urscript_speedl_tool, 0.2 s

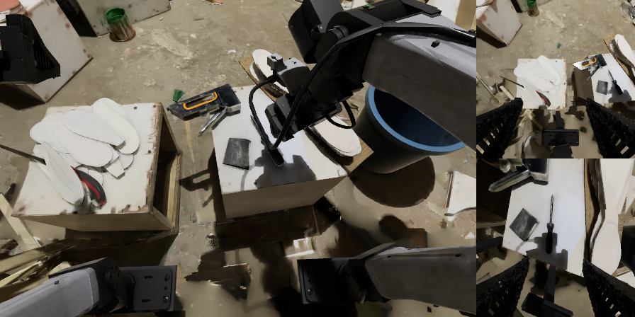R 114 421 254, -12 98 14, 86 4 50, 79. L -276 238 220, -1 88 47, 100 -1 5, 94. Camera 545, 1 92 39, 100 -2 0

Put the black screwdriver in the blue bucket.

speedl(in_tool([-0.005, -0.029, 0.047, -0.01, 0.00, 0.04]), a=5) # right
rq_move(40) # right
speedl(in_tool([0.000, 0.000, 0.000, 0.00, 0.00, 0.00]), a=5) # left
rq_move(0) # left
